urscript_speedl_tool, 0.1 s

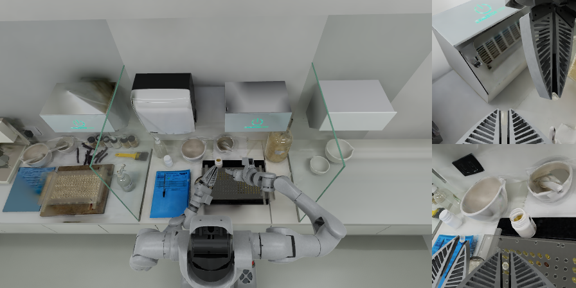R 37 1301 704, -55 65 53, 83 48 28, 9. L -39 1286 708, 48 -34 81, 69 72 -11, 9. Camera 1421, -2 83 56, 100 3 0

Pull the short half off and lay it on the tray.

speedl(in_tool([-0.058, 0.040, 0.019, -0.08, -0.11, -0.65]), a=5) # right
rq_move(237) # right
speedl(in_tool([0.000, 0.000, 0.000, 0.00, 0.00, 0.00]), a=5) # left
rq_move(239) # left
